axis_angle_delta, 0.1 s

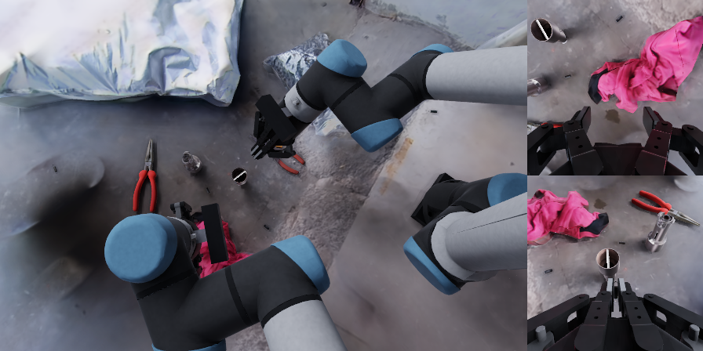R 456 -69 134, 19 62 -76, 95 -31 -1, 5. L 436 168 200, 0 -1 -100, -76 65 -1, 60. Camera 334 71 860, 11 -14 -98, -79 -61 0

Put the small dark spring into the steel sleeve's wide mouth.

right position: 0.0 0.6 0.6; rotation: 0.58 -0.39 0.71 2.9; gripper: 0.0
left position: 0.0 0.0 0.0; rotation: -0.23 0.50 -0.83 0.1; gripper: 6.0
